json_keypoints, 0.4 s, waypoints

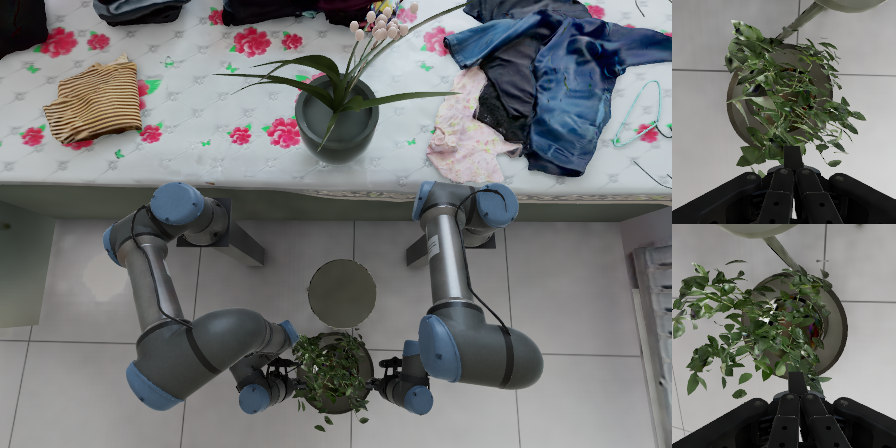R -512 -135 -246, 1 32 -95, 0 -95 -32, 0. L -512 132 -245, 0 -32 -95, 0 -95 32, 1. Camera -276 8 1126, 24 -1 -97, 0 -100 1
{"right": {"points": [-512.7, -173.3, -132.2, -511.9, -125.4, -242.7, -511.8, -144.3, -249.1]}, "left": {"points": [-512.6, 170.7, -130.8, -512.4, 122.7, -241.2, -512.4, 142.3, -247.8]}}

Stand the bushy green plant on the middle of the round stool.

{"right": {"points": [-542.8, -168.3, -286.9, -542.0, -126.0, -399.6, -542.0, -145.2, -405.1]}, "left": {"points": [-543.1, 166.5, -286.1, -542.5, 124.2, -398.8, -542.5, 143.5, -404.3]}}
